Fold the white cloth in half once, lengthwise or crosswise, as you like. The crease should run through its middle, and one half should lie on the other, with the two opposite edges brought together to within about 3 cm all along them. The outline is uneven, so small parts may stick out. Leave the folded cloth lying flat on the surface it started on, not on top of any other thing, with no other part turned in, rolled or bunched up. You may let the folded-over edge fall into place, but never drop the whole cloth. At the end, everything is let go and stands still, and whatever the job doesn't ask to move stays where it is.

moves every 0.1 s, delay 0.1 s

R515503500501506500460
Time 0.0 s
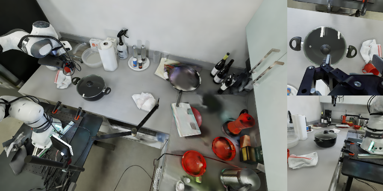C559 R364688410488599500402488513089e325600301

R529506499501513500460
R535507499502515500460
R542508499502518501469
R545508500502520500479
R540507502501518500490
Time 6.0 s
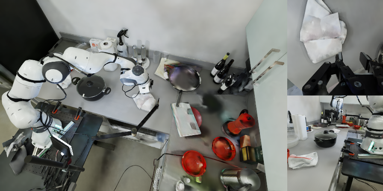C559 R509740406522595521562470573044e386636373

R501501506502501502500
R500500506502501502500
R500500505502501502500
R500500504
R500501502
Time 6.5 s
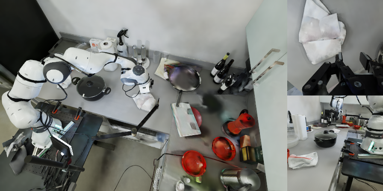C559 R510740407521595522563470572044e386637373

hold
hold
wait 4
R505513503
R511526506
R517539508
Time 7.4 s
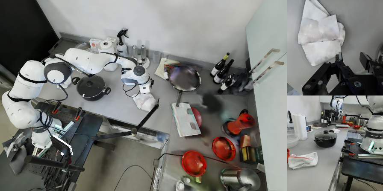C559 R510742408520595523563469571044e388638373

R516533505
R519536506
R521537508500499498500
R520534509
R521538510
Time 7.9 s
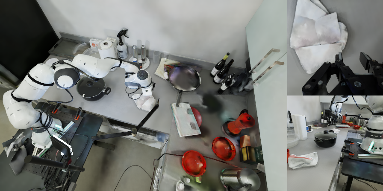C559 R514755410519595523563470572044e393650373

R521539510
R519532509
R517530509
R515525508
R514521508
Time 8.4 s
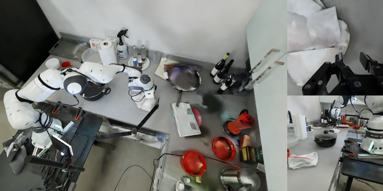C559 R518769413519595523563470572044e398664372

R512517507
R509515505
R507512504
R506511504
R505510503
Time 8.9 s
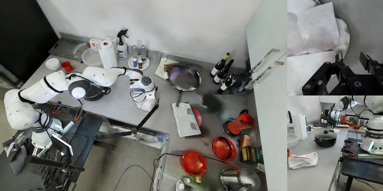C559 R521774415520595524563469571044e399672371

R505510503
R504511502
R503510501
R501509500
R500509499
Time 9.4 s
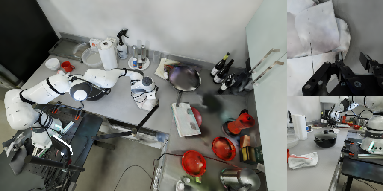C559 R522775416520595525563468571044e400677370

R499508499
R499508498
R498508498497499500500
R498508498497499500500
R498507498
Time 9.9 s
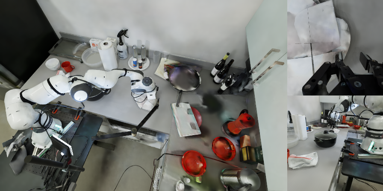C559 R523776417521595525562468571044e400678370

R498506498
R498504498
R498503498
R498503498
R498503498
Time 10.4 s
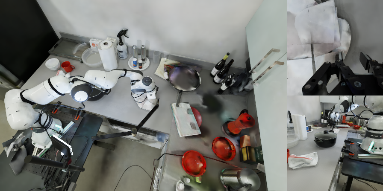C559 R523777417521595523562469572044e400679370

R498502498
R498502498
R498502498
R498502498
R498502498
R498502498
R498502498
R498502498
R498502498
R498502498500500501460
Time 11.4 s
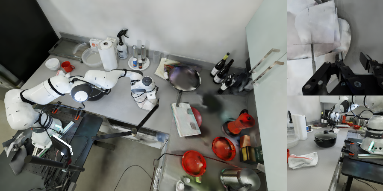C559 R523777417521595523562469572044e400679370

R498502498500500501460
R499502498500500501460
R499502500500500500470
R499501501500500500480
R500500500500500500490
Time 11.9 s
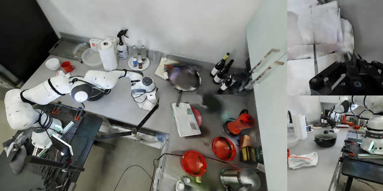C559 R522778416520595523562469572009e400679369

R500499500500500500491
R500499500500500500491
hold
hold
hold
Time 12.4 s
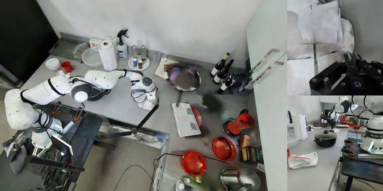C559 R522778416520595523562469572009e400679369

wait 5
R497484497501500499491
R493469494502500498491
R489455490503500497491
R483444488504499497491
R476438486505498497491
R470437484506498498491
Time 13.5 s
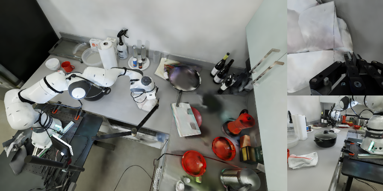C559 R522769413524594524562467571009e398667371

R464442480507498497491
R459447477507499496491
R455457472507499495491
R451465469508499495491
R450478468508499494491
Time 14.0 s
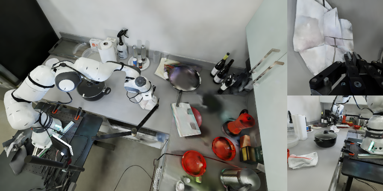C559 R516756406527592530560460569009e394647369

R450487466508499493491
R454497466508499492491
R459503467508499492491
R465508469508499491491
R470511471507499491491
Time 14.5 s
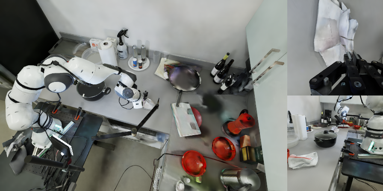C559 R502759396532586540558449564009e392634361

R480503478504499492491
R484503480503499493491
R488502484503500493491
R489503485503500493491
R492501487501500494491
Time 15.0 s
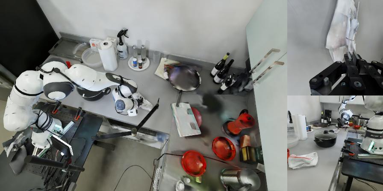C559 R495766390537580547553440560009e395633353

R494502488500500495491
R496502490500500496491
R497502491500500496491
R497503491501500497491
R497503491501501497491
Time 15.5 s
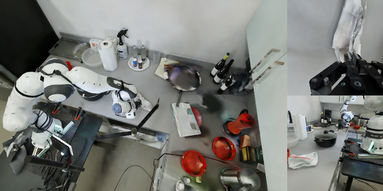C559 R492769388539578548551438559009e396634351

R498503490501501497491
R498502490500501497491
R499501491
R499500491
R499499492
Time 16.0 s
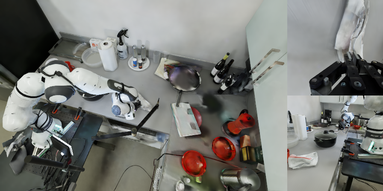C559 R492771387540577549551436558009e396635350

R499499492
R499499492
R499499491
R499499492
R499499493
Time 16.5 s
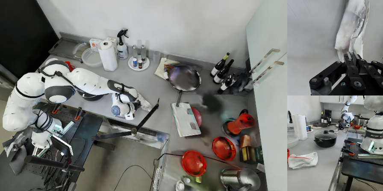C559 R492771387541577549551436558009e396635350

R499499495
R498498497
R498498499
R498498499
R498498499
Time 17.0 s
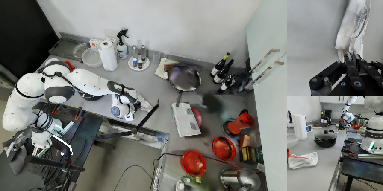C559 R492772385542577549550436558009e396635349

R499498499
R499498499
hold
hold
hold
hold
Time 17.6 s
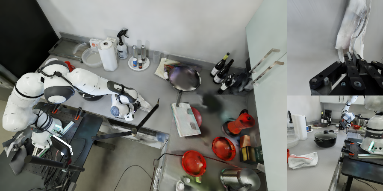C559 R491771385542577548550436558009e396634349

hold
R501499501500500500527
R501499501500500500527
R501499501500499500526
R501499502501499500516
R501499502501499500506
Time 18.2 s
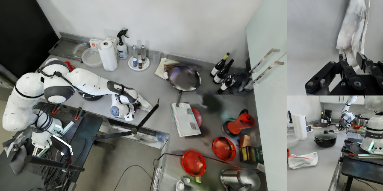C559 R491771385542577548550436558036e396634349

R501499502
R501499502
R501499502
R501499502
hold
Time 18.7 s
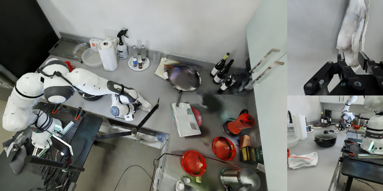C559 R491771385542577548550436558036e396634349

hold
hold
R491484488
R482467478
R475448479496501504500
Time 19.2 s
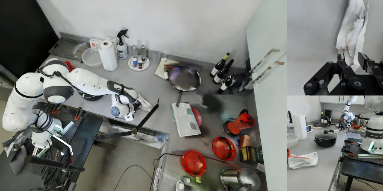C559 R491769383542577549549436559036e394631349

R471433484493501508500
R472426498490501510500
R476441505491502508500
R478445511490503507500
R482464507492503506500
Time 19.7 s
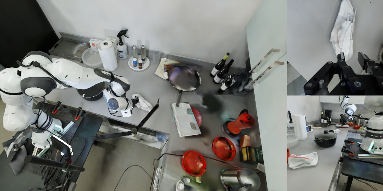C559 R485748381534584543553445565036e383618348

R488480501494503504500
R492492498497503501500
R496499495498502500500
R499501494
R502500496
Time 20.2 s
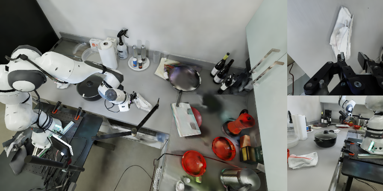C559 R481741383531587538556451566036e376612349

R502499498
R502498499
R502499500
hold
hold
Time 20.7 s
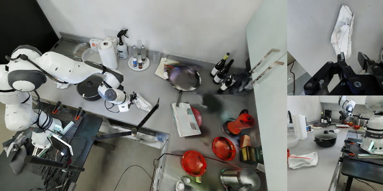C559 R481741382532587537557451566036e376612349

hold
hold
hold
hold
hold
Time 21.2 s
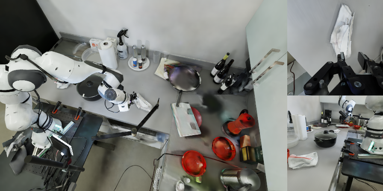C559 R482741382532587537557451566036e375612350

hold
hold
hold
hold
hold
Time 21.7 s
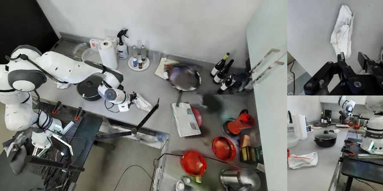C559 R481741382532587537557451566036e375612350

hold
hold
hold
hold
hold
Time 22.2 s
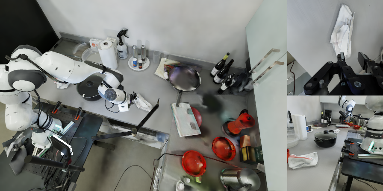C559 R481741382532587537557451566036e375612350

done
